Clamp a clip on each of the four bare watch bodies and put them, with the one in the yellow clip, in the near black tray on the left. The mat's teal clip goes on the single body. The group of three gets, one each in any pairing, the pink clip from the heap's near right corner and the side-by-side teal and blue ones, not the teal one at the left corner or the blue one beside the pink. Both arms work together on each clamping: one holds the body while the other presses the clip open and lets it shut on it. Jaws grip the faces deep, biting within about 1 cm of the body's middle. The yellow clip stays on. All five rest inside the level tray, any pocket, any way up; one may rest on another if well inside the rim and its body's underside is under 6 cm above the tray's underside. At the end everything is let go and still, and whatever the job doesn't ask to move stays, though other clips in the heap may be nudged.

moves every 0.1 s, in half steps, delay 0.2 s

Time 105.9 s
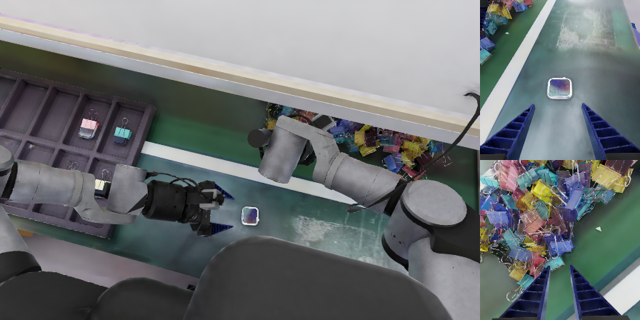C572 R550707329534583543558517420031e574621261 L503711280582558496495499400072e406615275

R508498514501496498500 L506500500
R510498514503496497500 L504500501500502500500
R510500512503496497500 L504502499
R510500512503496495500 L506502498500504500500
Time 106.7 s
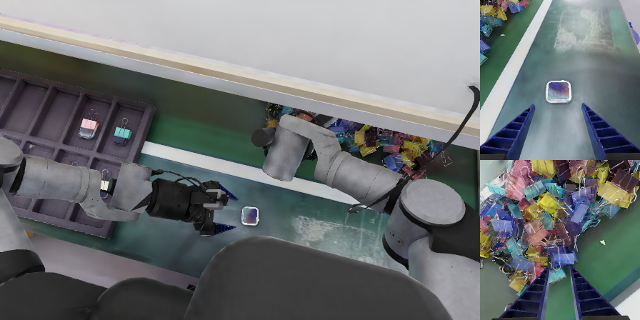C572 R554707333537580547562517424031e574621261 L505711279581558493492499400072e409616277

hold
R513502515500498500470 L504506501
R525504526500500500470 L508514500
R538508535500502500484 L512522498
R538510541 L515526500
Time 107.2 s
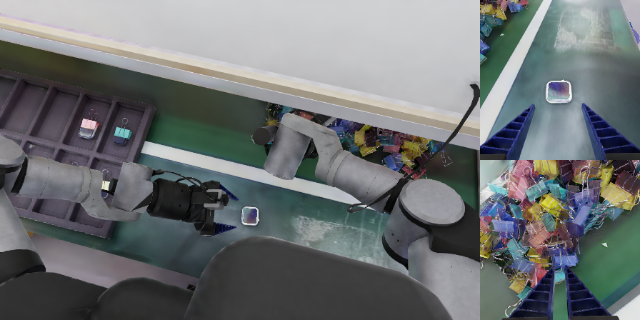C572 R555708335536580548563517424008e573621261 L505712279581558493492499400072e409616277

R531516532 L517522501
R522524525 L517518501
R513524515 L515514502
R513520509 L515514502
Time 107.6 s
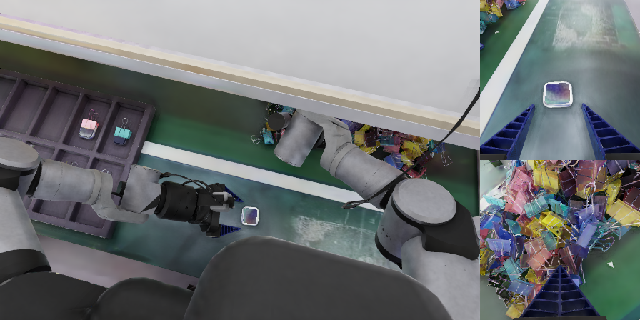C572 R562710342536580548563516424000e571621262 L508716279581558492491499400072e412620277

R501512502 L513512500
R491504492 L510508499
R486500490 L507508502
R488502489 L507506502
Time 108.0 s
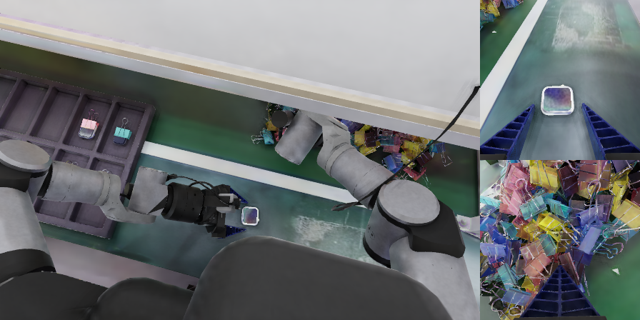C572 R563713344536580548563517424000e567623261 L512719279582557492491499400072e415624277

R493502490 L502504501502498499460
R493502490 L501502502502498499460
R493494490 L498502501500498500460
R494486487 L500500500500500500460
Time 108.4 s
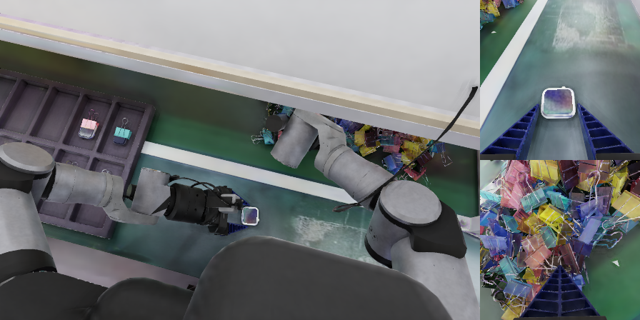C572 R560713342536580548563517424000e568623261 L513720279582557493492500400054e415625277

R495484491 L498490501500500500460
R494484494 L500480500500500500460
R490496488501500502530 L499470502
R489508485501500502530 L501464502
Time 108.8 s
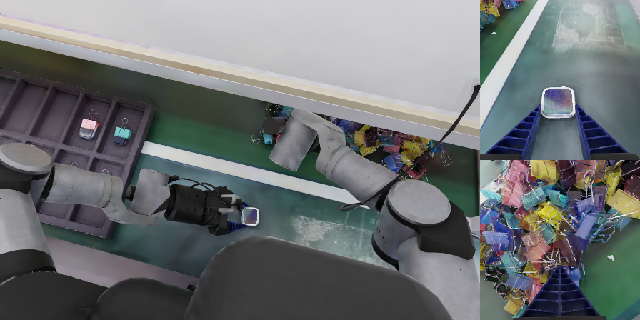C572 R559711340536580547563517424000e570622261 L513719279582557493492500400050e415625277

R495518489500500500521 L501466504
R501520498 L501472502
R503516503 L499484502
R506514505 L501494502
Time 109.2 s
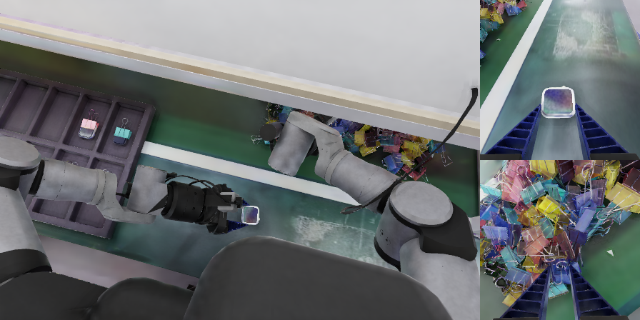C572 R557713338536580548563517424029e571623261 L513713279582557493492500400050e413621278

R506512505
R505510503
R504506501500500500471
R502504499500500500471
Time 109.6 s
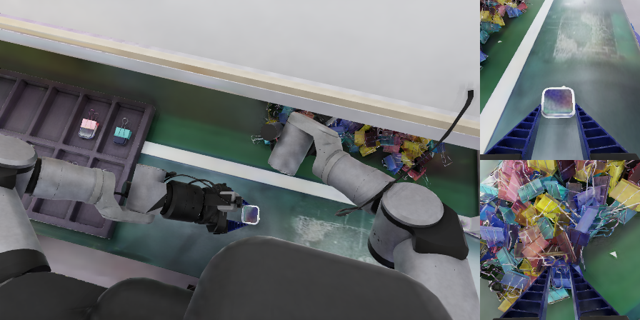C572 R558715339536580548563517424029e569624260 L513712279582557493492500400050e412619278

R499502498500500500483
R499502498500500500483
R499502498498500501483
hold
hold
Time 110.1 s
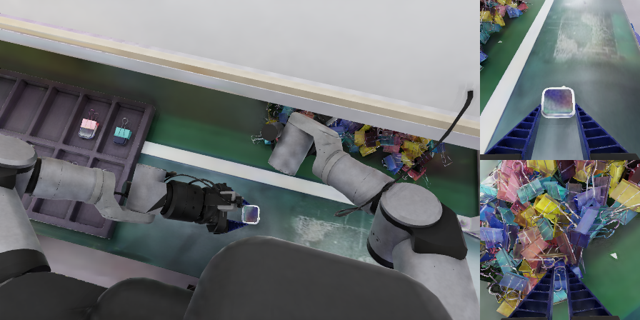C572 R558715340536580548563517424018e568624260 L513711279582557493492500400050e412619278

R493502492
R485500486
R475500480
R475498478
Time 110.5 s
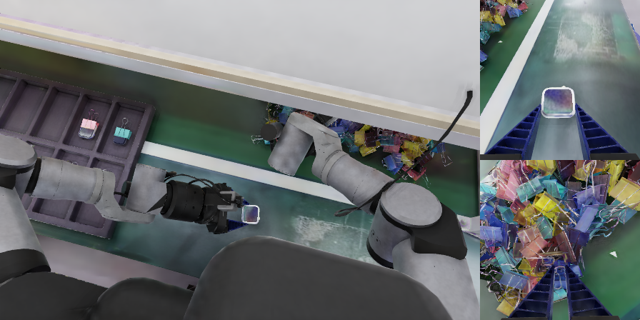C572 R557715339536580548563517424018e568624260 L513711279582557493492500400050e412619278

R470496476
R467494473
R477478480
R487468491
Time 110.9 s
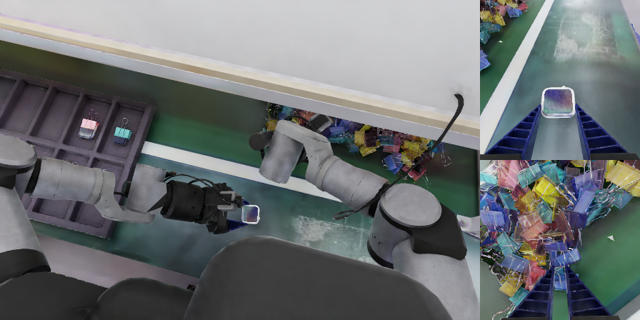C572 R552715334536580547562517424018e569624260 L513711279582557493492500400050e412619278

R496466499
R494472500
R496478499
R496482501
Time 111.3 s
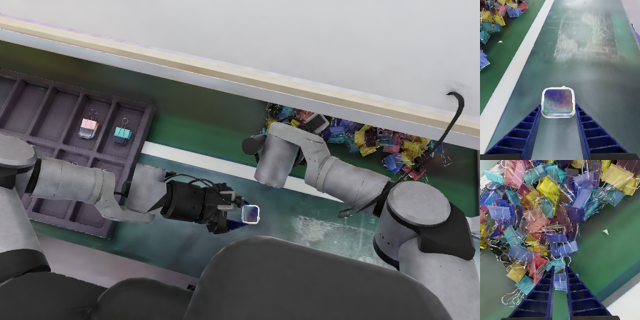C572 R549710331536581547563516424018e571623261 L513711279582557493492500400050e412619278

R498482501
R499482502
R499482502
R498484501
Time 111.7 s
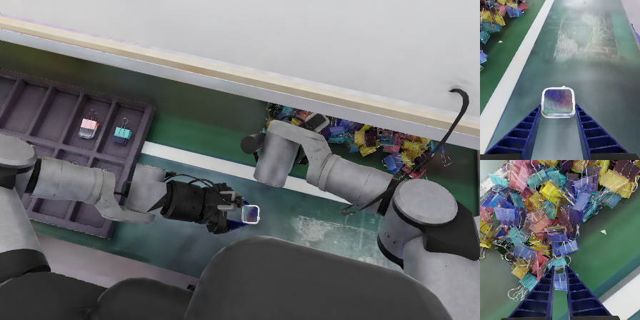C572 R548707331536581547563517424018e572621261 L513711279582557493492500400050e412619278

R501488502
R499494502
R501496502
R501496502
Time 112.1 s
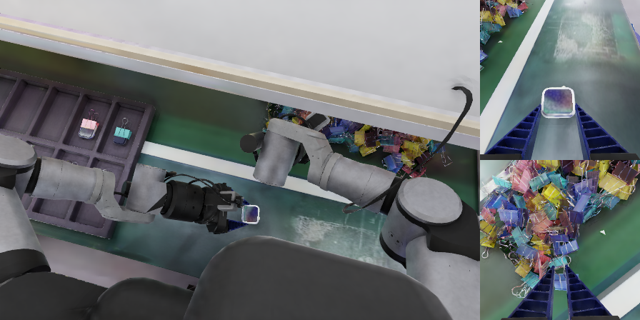C572 R548705330536581547563517424018e572620262 L513711279582557493492500400050e412619278

R501496502
R501496502
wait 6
R503500482501506502490
R508500464499512504490
R509504447498516507490
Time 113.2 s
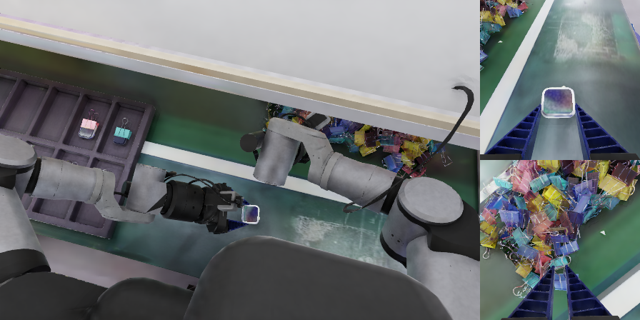C572 R548704331536580547563517424018e573620262 L513711279582557493492500400050e412619278

R510502436496518507490
R508502431496518507490
R509502433499520509490
R509504433497520509490
